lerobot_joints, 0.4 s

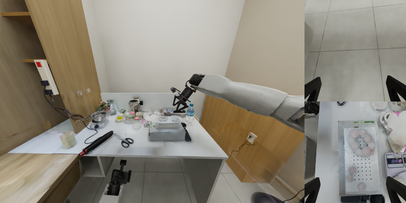R joints -103 -41 89 76 -38 -37 79, 691 -105 257, 2 53 -85, 100 -3 0, 89. L joints -5 8 1 -97 0 41 1, 598 294 -266, 77 8 -63, -1 -99 -14, 89. Torso joints -555. Base. Camera 145 57 494, 94 0 -34, 0 -100 -1
{"right_j1.pos": -102.7, "right_j2.pos": -41.2, "right_j3.pos": 89.2, "right_j4.pos": 75.8, "right_j5.pos": -38.5, "right_j6.pos": -36.9, "right_j7.pos": 79.2, "right_grip.pos": 99, "left_j1.pos": -5.3, "left_j2.pos": 8.5, "left_j3.pos": 0.7, "left_j4.pos": -96.9, "left_j5.pos": -0.3, "left_j6.pos": 41.0, "left_j7.pos": 1.0, "left_grip.pos": 99, "t1.pos": -555.0, "forward.pos": 0.0, "left.pos": 0.0, "turn_left.pos": 0.0}

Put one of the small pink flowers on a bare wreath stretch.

{"right_j1.pos": -102.7, "right_j2.pos": -41.2, "right_j3.pos": 89.1, "right_j4.pos": 75.8, "right_j5.pos": -38.5, "right_j6.pos": -36.9, "right_j7.pos": 79.2, "right_grip.pos": 99, "left_j1.pos": -5.3, "left_j2.pos": 8.5, "left_j3.pos": 0.7, "left_j4.pos": -96.9, "left_j5.pos": -0.3, "left_j6.pos": 41.0, "left_j7.pos": 1.0, "left_grip.pos": 99, "t1.pos": -555.0, "forward.pos": 18.9, "left.pos": -7.3, "turn_left.pos": 0.0}
